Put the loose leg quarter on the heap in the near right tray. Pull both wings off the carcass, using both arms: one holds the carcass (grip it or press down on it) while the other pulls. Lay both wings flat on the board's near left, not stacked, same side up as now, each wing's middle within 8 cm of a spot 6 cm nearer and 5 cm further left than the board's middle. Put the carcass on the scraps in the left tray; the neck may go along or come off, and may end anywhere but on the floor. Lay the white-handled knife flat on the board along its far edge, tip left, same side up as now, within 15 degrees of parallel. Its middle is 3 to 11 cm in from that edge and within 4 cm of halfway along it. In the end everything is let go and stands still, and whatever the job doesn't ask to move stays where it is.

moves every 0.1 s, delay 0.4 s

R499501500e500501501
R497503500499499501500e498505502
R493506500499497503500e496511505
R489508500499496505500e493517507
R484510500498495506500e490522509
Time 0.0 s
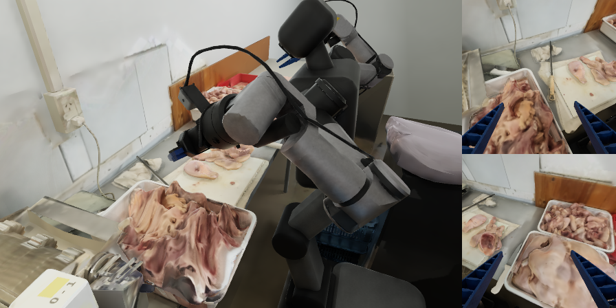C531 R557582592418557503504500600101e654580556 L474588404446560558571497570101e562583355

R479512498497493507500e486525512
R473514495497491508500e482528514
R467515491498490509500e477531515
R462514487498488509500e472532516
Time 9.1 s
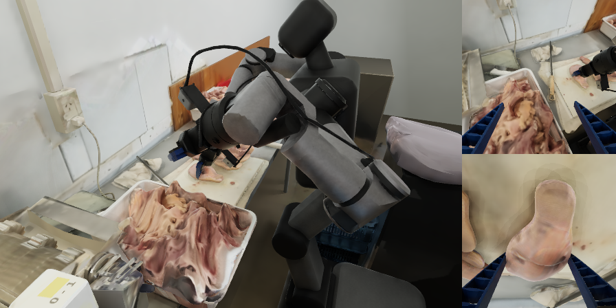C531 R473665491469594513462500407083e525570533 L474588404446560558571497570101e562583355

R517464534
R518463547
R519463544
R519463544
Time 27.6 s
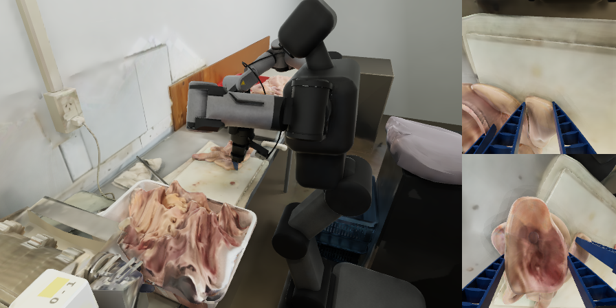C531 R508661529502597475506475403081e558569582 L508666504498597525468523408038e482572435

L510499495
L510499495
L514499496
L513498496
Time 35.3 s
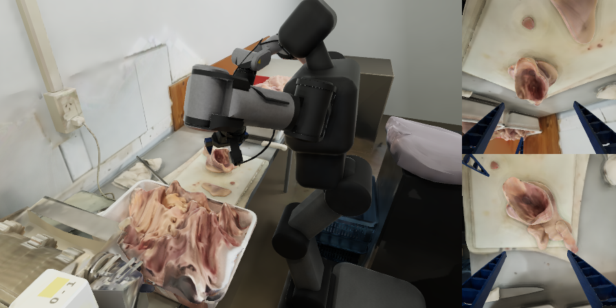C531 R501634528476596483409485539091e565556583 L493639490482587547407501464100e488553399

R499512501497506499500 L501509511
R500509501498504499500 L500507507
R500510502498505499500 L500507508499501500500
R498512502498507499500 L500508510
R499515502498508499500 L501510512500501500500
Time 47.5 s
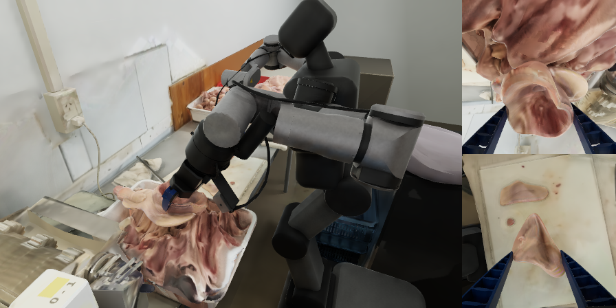C531 R497650496483592464417506555068e546566572 L468611386455587522455500411082e565558357

R503501499
R502501499
R502501499
hold
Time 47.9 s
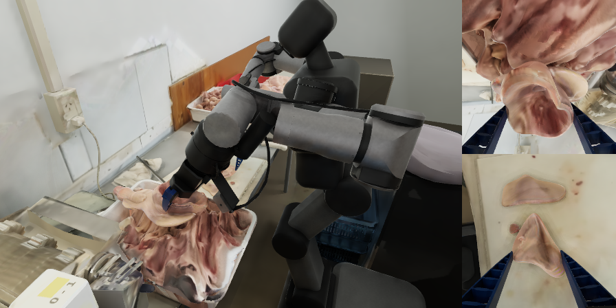C531 R499659490485592465415507553068e541571567 L468611386455587522455500411082e565558357

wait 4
R500502500 L500501500
R500503500 L500502500
R500504500 L500503500
R499504500499500499490 L500503501
R499504500 L500503501
R500504501 L500503500
R500503500 L500502500
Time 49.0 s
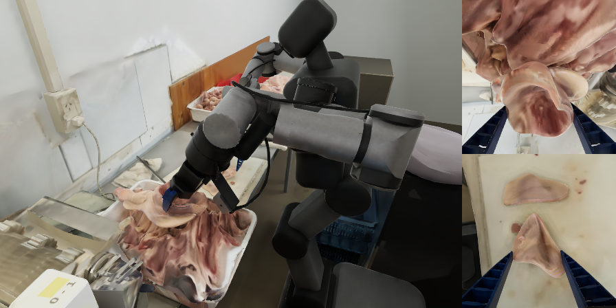C531 R499660490486592465415507552068e541571567 L468611386456587522455500411082e565558357

R500504500 L500502501
R499504500 L499502501
R499504500 L500503501
R499504500 L500503501
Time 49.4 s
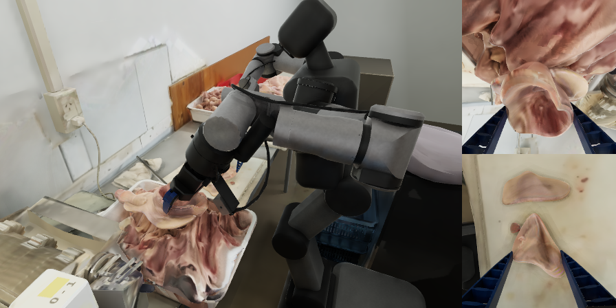C531 R499661490487592464415508552068e541572567 L468612386456587522455500411082e565558357

R500504500 L500503501
R500504501 L499503500
R499503501 L500502500
R499503500 L500503500
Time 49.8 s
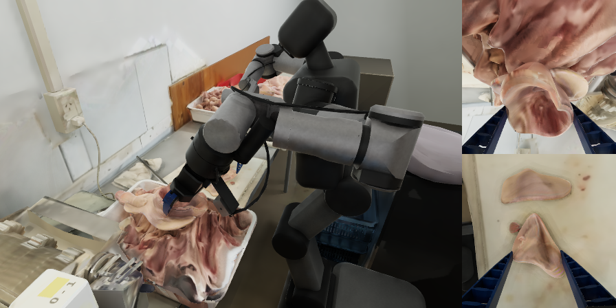C531 R499663490487592464415508552068e540573566 L468613386456587522455500411082e565558357

R499503500 L500504501
R499504500 L500504501
R499504501 L501504501
R499503500 L501504501
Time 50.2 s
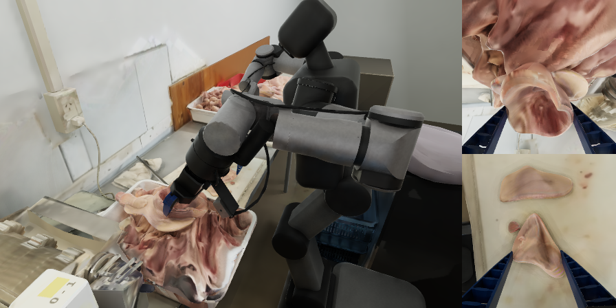C531 R500664490487592464415508552068e540574566 L468615386455587522455500411082e565559357

R499502500 L501503501
L500504501
L500504501
L501504501
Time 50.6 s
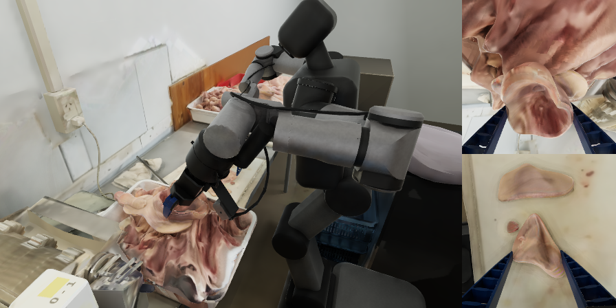C531 R500665490487592464415508552068e540575566 L468616386455587522455500411082e565559357

R500500500 L500500500
hold
hold
hold
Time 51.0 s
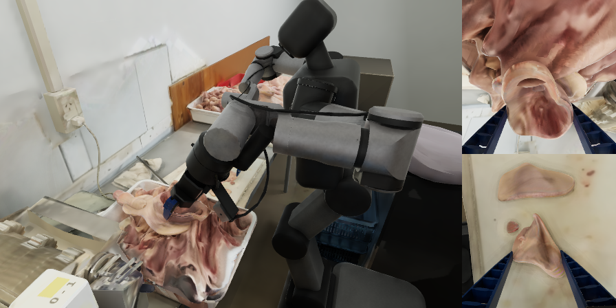C531 R500666490487592464415508552068e540575566 L468617386455587522455500410082e565559357

R500500500500500500520 L500500501500500500520
R500500500500500500520 L500500501500500500520
R500500500500500500517 L500500501500500500517
hold
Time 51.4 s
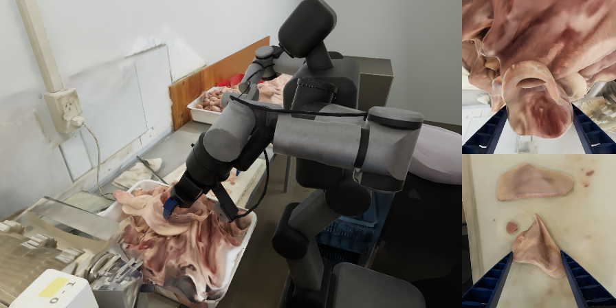C531 R500666490487592464415508552068e540575566 L468617386455587522455500411082e565559357

hold
hold
hold
R502490504 L505493498
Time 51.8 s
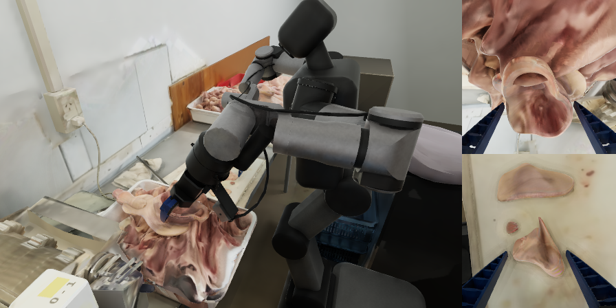C531 R500666489487592464415508552087e540574566 L468617386455586522455500410100e565559357

R503480508 L509485495
R509468518502494500500 L512475493
R516462525503489500500 L514470491
R520459530504485500460 L510468492
R524460532505482500460 L506468494
R519467527506482500469 L503474497
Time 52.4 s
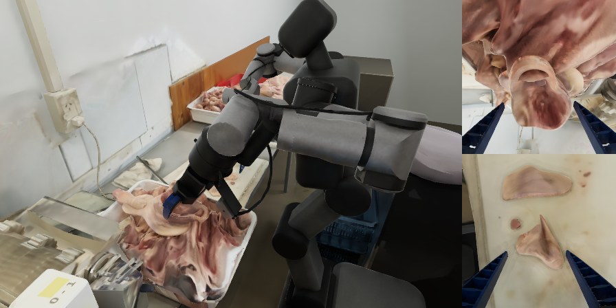C531 R502659493489593464413509549087e544570569 L471612385456587523455500411100e567559357

R515474521505482500489 L501480499e502482506
R507486510503489500500 L500490500e503484505
R500495503 L500497498
hold
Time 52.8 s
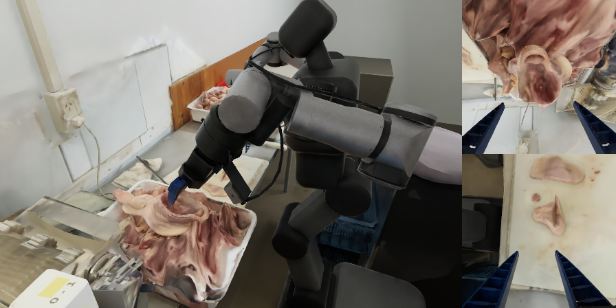C531 R511646503497595468405507529050e550562575 L474601383455587522455500411100e570558358

hold
hold
hold
R501500502500499501500e501499501
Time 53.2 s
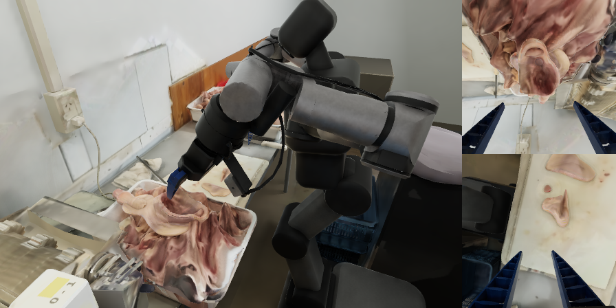C531 R514641507501596472402506517044e553558576 L474597383455587522455500411100e570554359

R504503506502495501500e502499501
R508506512504490501500e502498501
R511509517506486501500e503496501
R514510523508483501500e504495502
R518511527509479500500e505494502
R520511530509476499500e506493502
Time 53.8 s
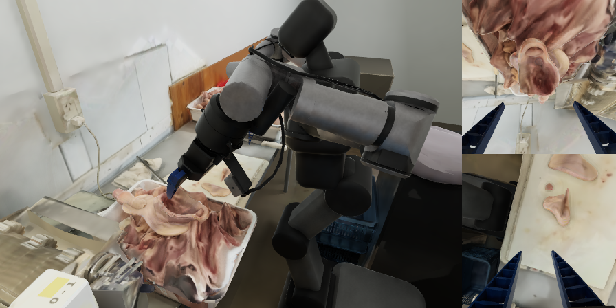C531 R515642508502596473401505512044e553558576 L474597383455587522455500411100e570554359

R522511533509474498500e507493502
R523510534509473497500e507492503
R524509535508473496500e507492503
R525507534507472495500e508492503
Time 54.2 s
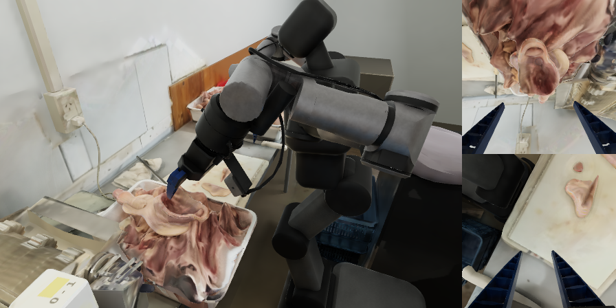C531 R521646518507599485401504484044e554556577 L474597383455587522455500411100e570554359

R525505534507473494500e508493503
R524503531506474493500e507494502
R523502529505476492500e507494502
R521501526504479493500e506495502
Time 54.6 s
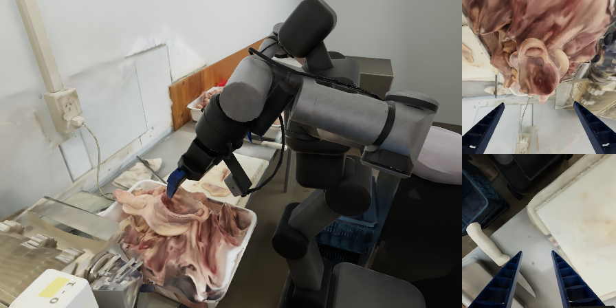C531 R531650533515599503419514443044e557553578 L474597383455587522455500411100e570554359

R519500522503482493500e506495502
R516500517502486494500e505496501
R511500513502490496500e504497501
R507499508501494497500e503498501
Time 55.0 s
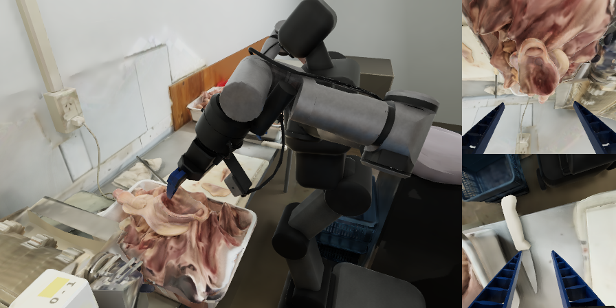C531 R540651544521597515443525421043e559551578 L474597383455587522455500411100e570554359

R503499503e502499501
hold
hold
hold
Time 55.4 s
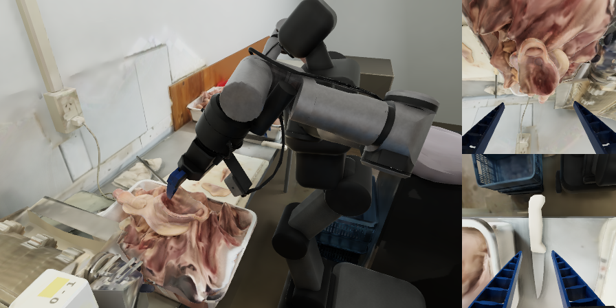C531 R545651550524594522461531413043e561550579 L474597383455587522455500411100e570554359

hold
R502506502500500502500
R504512503500500503500
R507514502499499502500
R505510501e507516509
R505510502500500502500e508518510
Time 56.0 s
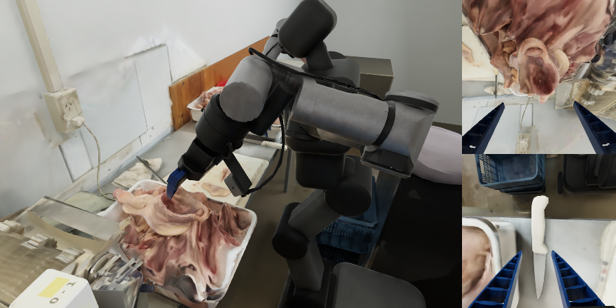C531 R545651551524594523462531413043e561550579 L474597383455587522455500411100e570554359

R505513501
R507514501499500502500
R504511501
R505509501e507513506
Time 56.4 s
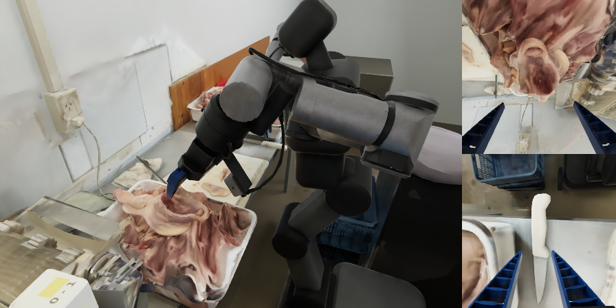C531 R546656552520595523462529412043e564554582 L474597383455587522455500411100e570554359

R503510501500500501500e506515506
R504511501
R504510501
R503510501
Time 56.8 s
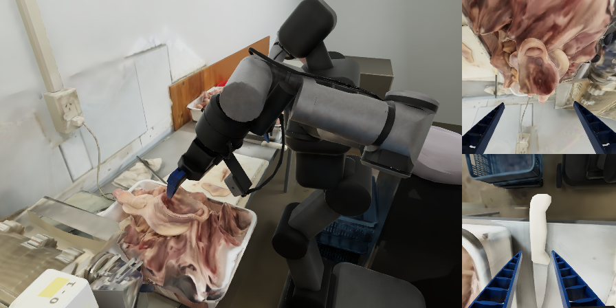C531 R548660553518596523461528412043e565558584 L474597383455587522455500411100e570554359

R502511502
R503511501e504512503
R503510501e505512504
R502507500
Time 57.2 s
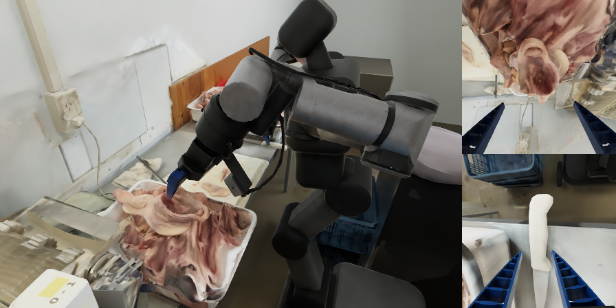C531 R549664554517596523461528412043e567562585 L474597383455587522455500411100e570554359

R500503501
R499500500500500501460
R499500499500500501460
R500500499499500500467
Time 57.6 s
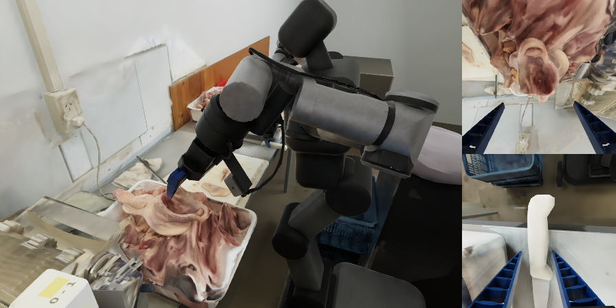C531 R550668554518596523461528412043e567565586 L474597383455587522455500411100e570554359

R500500499499500500467
R500500500500500500467
R498491498
R497482495
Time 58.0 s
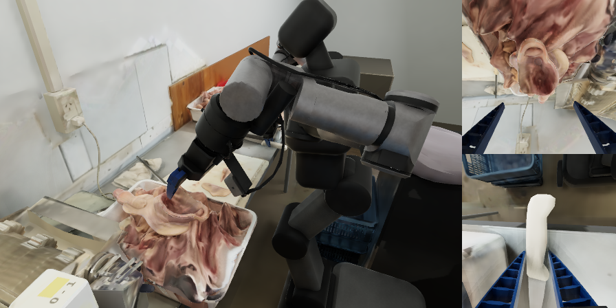C531 R550668554517596522461528412033e567565586 L474597383455587522455500411100e570554359

R485473489500495501490
R475468486500490501490
R461465480500485501490
R454465477500483501490e468470475
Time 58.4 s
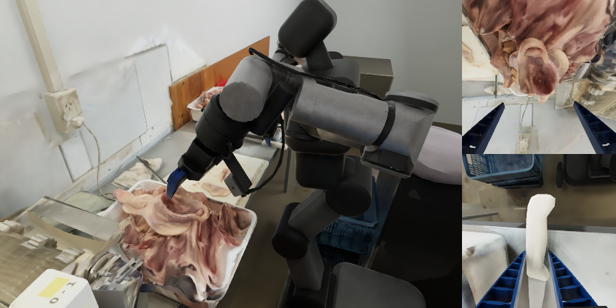C531 R550665553518596522461528412033e566564585 L474597383455587522455500411100e570554359

R451465475500482502490e468466470
R451464477501483502490
R460471481500483501490
R469477484500483501490
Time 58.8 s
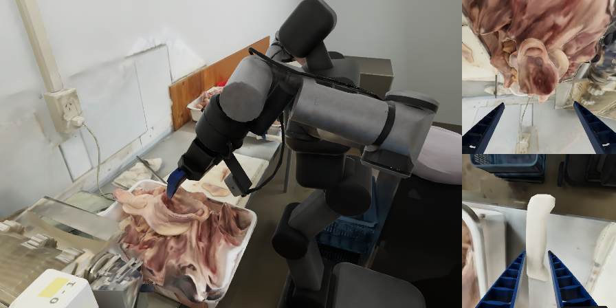C531 R540654547515596524475527407033e560558581 L474597383455587522455500411100e570554359

R485488492500490501490e495484487
R494495496500497501490e499487492
R500499501
R500500500
